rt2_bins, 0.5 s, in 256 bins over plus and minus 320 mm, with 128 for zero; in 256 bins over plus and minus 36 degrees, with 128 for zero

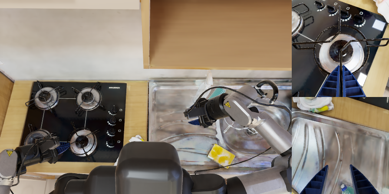R 332 -215 192, 5 48 -88, 97 20 16, 39. L 216 363 87, 34 -61 -71, -87 -49 0, 5. Camera 23 -27 1203, 37 1 -93, 1 -100 -1

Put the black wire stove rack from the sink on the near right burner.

0 128 128 128 128 128 128 154 128 128 118 128 128 128 255
